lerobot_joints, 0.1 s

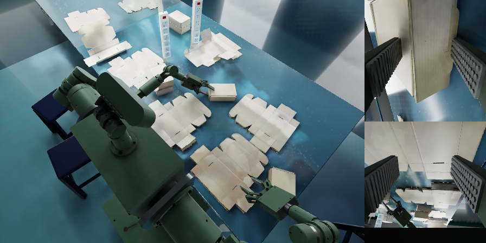R joints 130 -29 56 123 93 -75 -35, 323 -319 174, 16 60 -78, -98 16 -9, 58. L joints -116 -99 89 -75 -30 59 139, 697 237 37, 61 -56 -56, -41 38 -83, 55. Camera -30 -261 1033, 36 38 -85, 73 -68 0
{"right_j1.pos": 129.8, "right_j2.pos": -28.7, "right_j3.pos": 56.2, "right_j4.pos": 122.7, "right_j5.pos": 93.4, "right_j6.pos": -74.7, "right_j7.pos": -34.6, "right_grip.pos": 68, "left_j1.pos": -115.6, "left_j2.pos": -99.1, "left_j3.pos": 89.2, "left_j4.pos": -75.0, "left_j5.pos": -30.3, "left_j6.pos": 59.4, "left_j7.pos": 138.6, "left_grip.pos": 64}

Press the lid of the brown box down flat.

{"right_j1.pos": 129.8, "right_j2.pos": -28.7, "right_j3.pos": 56.2, "right_j4.pos": 122.7, "right_j5.pos": 93.4, "right_j6.pos": -74.7, "right_j7.pos": -34.6, "right_grip.pos": 70, "left_j1.pos": -116.6, "left_j2.pos": -99.2, "left_j3.pos": 90.1, "left_j4.pos": -75.0, "left_j5.pos": -27.6, "left_j6.pos": 61.4, "left_j7.pos": 135.9, "left_grip.pos": 63}
